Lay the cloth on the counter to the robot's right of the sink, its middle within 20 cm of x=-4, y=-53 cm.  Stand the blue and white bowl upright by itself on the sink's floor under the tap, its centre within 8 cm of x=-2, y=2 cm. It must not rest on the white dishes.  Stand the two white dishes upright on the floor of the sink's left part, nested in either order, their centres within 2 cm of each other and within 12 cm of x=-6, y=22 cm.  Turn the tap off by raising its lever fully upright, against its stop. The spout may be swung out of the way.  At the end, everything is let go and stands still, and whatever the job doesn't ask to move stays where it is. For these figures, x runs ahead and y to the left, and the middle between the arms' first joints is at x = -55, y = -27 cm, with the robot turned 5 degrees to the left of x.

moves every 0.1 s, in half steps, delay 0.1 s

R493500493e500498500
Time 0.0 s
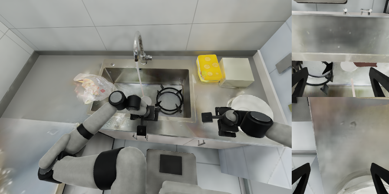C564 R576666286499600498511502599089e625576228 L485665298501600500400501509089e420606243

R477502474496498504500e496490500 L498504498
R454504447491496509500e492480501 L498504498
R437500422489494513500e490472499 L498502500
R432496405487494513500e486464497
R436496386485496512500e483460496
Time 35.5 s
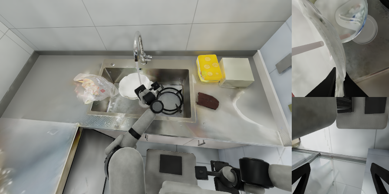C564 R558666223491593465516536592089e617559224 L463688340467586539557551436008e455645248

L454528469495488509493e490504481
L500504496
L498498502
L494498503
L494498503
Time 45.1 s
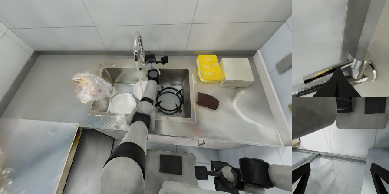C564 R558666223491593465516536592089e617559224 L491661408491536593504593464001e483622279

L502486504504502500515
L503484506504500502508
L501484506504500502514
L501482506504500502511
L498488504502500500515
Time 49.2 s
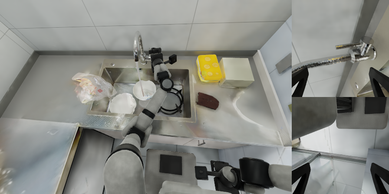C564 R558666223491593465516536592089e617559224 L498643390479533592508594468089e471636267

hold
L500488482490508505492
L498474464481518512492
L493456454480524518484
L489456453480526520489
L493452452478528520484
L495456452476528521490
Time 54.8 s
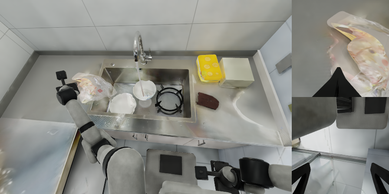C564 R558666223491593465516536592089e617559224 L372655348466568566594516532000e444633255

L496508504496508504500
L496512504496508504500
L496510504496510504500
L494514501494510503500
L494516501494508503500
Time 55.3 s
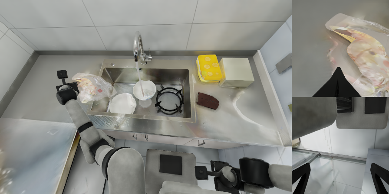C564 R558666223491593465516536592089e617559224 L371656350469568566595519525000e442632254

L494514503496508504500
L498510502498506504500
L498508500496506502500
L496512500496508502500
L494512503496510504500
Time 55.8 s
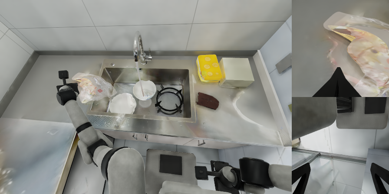C564 R558666223491593465516536592089e617559224 L370658351470568567596522520000e441631254

L494512503496508504500
L496514502494508505500
L496514502494508505500
L496508502496510504500
L494508503496510504500
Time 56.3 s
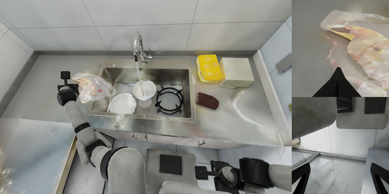C564 R558666223491593465516536592089e617559224 L369661352473569567596526512000e439630254

L494508503496508504500
L496512500496506502500
L496508504496508502500
L494506505496508504500
L494504505496506504500
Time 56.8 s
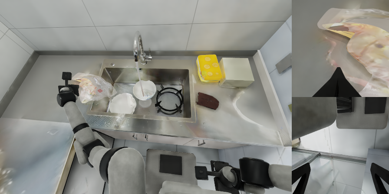C564 R558666223491593465516536592089e617559224 L368664353475570567596528506000e438628254

L496506504496506504500
L496506504498508504500
L494506505498508504500
L494508503496508504500
L496508504496508504500
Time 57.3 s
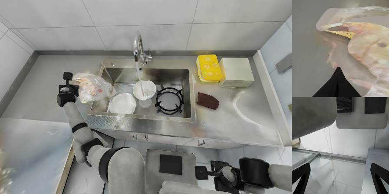C564 R558666223491593465516536592089e617559224 L367666354476571567595531501000e437626254

L496506504496508504500
L494506503496506504500
L496504502496506504500
L498504502
L500506502
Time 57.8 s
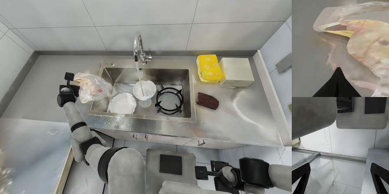C564 R558666223491593465516536592089e617559224 L366667355477571566594534496000e436624255

L500508502
L500510502
L500510502
L500510504
L502512504
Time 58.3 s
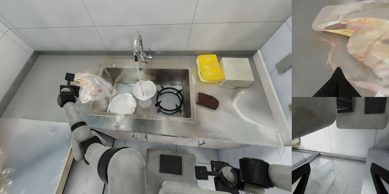C564 R558666223491593465516536592089e617559224 L366669355477571566594534496000e436624256

L502512504498504502500
L502512504
L500510502
L500508502
L506508503
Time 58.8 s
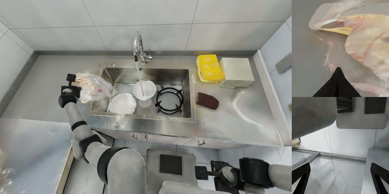C564 R558666223491593465516536592089e617559224 L366672355477572566594534495000e436623257

L508510503
L510512503
L510512503
L510512501
L512512503
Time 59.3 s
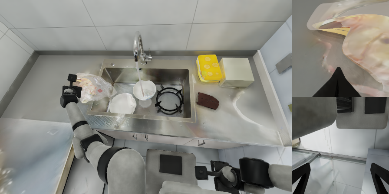C564 R558666223491593465516536592089e617559224 L367672356477571566594535495000e437623258

L514512503
L516512500
L518512498
L518512496
L517514494
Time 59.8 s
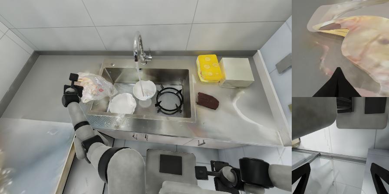C564 R558666223491593465516536592089e617559224 L369672357477571567593536495000e438625257

L515514494
L516516496
L516516496
L518516496
L517514494
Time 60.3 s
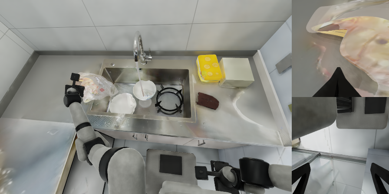C564 R558666223491593465516536592089e617559224 L371672357476570567593536495000e438628255

L517516494
L515518494
L515516494
L515516494
L512518495
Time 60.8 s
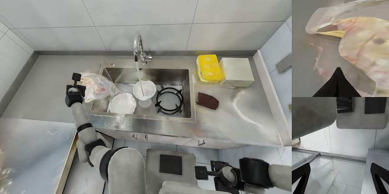C564 R558666223491593465516536592089e617559224 L374671357476570567593536495000e439629254

L510518495
L508516495
L508516495
L508518495
L508516495
L508514495
L508514495
L506512495
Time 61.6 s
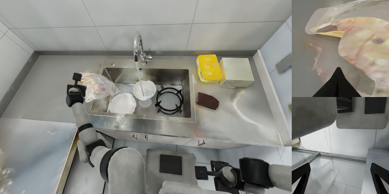C564 R558666223491593465516536592089e617559224 L374671357476570567593536495000e439630253

L506512495
L495486488
L484460482
L479420468498500500514
L478378466502498504506
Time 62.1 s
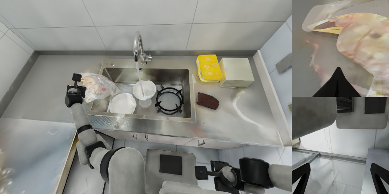C564 R558666223491593465516536592089e617559224 L374669352480574565594532493001e437630250

L486360465505500506540
L496366462503502506538
L499378454501500506540
L503382453500500504540
L501418474500500504540
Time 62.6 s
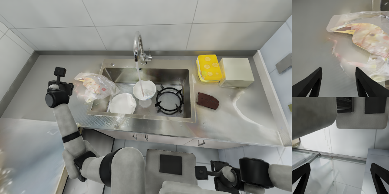C564 R558666223491593465516536592089e617559224 L374639341479572566594533494064e430628242

L497456492501500506526
L500486500500502502510
L498490500
L498484504
L498484504
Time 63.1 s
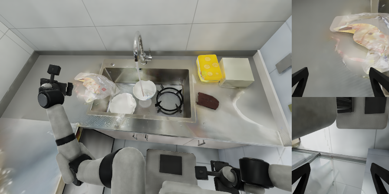C564 R558666223491593465516536592089e617559224 L374635340479573565594533494089e428626240

L498484504
L496486502
L496488502
L498492502
L500496502
L500496502
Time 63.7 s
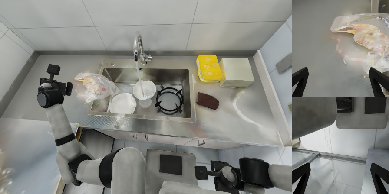C564 R558666223491593465516536592089e617559224 L374634340478572565594534493089e428626240

hold
hold
hold
hold
hold
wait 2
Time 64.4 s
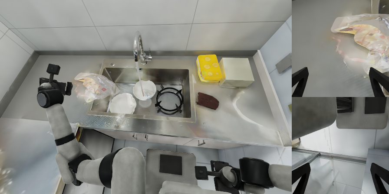C564 R558666223491593465516536592089e617559224 L374634340478572566594534494089e428626240

hold
hold
hold
hold
hold
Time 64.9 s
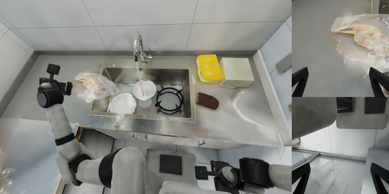C564 R558666223491593465516536592089e617559224 L374634340478572566594534494089e428626240

hold
hold
hold
hold
hold
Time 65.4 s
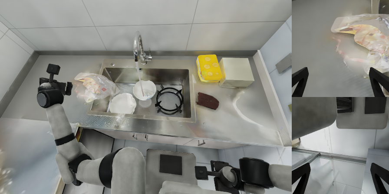C564 R558666223491593465516536592089e617559224 L374634340478572566594534494089e428626240

done
